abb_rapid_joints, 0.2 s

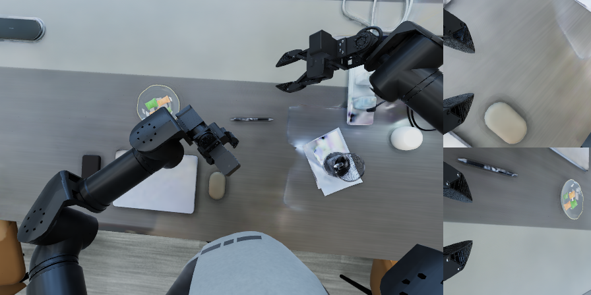R joints -25 -68 43 -91 -31 11 51, 440 -297 81, 23 62 -75, 94 -35 0, 59. L joints -58 21 -87 -93 -11 2 -82, 264 -54 57, -39 -13 -91, -34 94 1, 61. Camera 290 -98 787, 0 7 -100, -35 -94 -6
T_ROB_R: MoveAbsJ [-24.9,-67.8,42.7,-91.0,-30.6,11.0,51.1], vmax, fine, tool0;
T_ROB_R: g_MoveTo 58.6;
T_ROB_L: MoveAbsJ [-58.3,20.7,-87.2,-93.2,-10.9,2.3,-81.8], vmax, fine, tool0;
T_ROB_L: g_MoveTo 61.1;

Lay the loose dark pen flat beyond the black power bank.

T_ROB_R: g_MoveTo 59.9;
T_ROB_L: MoveAbsJ [-55.9,19.1,-83.2,-93.9,-10.6,18.8,-77.8], vmax, fine, tool0;
T_ROB_L: g_MoveTo 51.3;
